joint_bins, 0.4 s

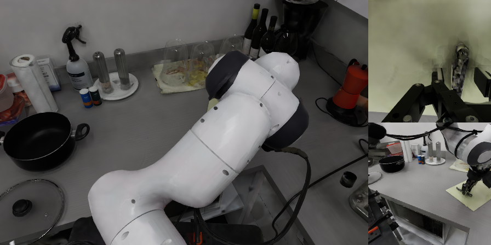R joints -51 56 30 -92 -21 137 -102, 616 -249 19, 2 19 -98, -100 7 -1, 46. Camera -176 -84 874, 69 2 -73, 3 -100 0

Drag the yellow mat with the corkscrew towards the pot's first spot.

128 128 128 128 128 128 128 134
